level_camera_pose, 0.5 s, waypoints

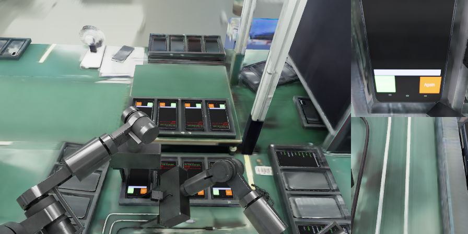R -70 886 447, -69 72 -1, -2 -1 100, 94. L -107 881 566, -1 100 1, 100 1 -1, 94. Camera 914, 2 71 71, 100 -3 0
R482722362431572499498499600094 L473720392499600501600501499094

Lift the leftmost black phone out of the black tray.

R483722363431572501499498600094 L473721391499600500600501499094
